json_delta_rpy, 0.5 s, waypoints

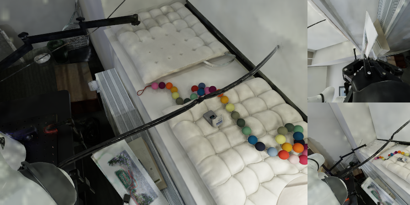R 350 -180 90, 44 89 15, -21 26 -94, 3. Camera 394 -369 897, 15 56 -81, 97 -26 0

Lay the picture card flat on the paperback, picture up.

{"arm": {"position": {"x": -20.6, "y": 31.8, "z": -36.5}, "rotation": {"roll": -5.7, "pitch": -15.1, "yaw": -11.5}, "grip": 0.00}}
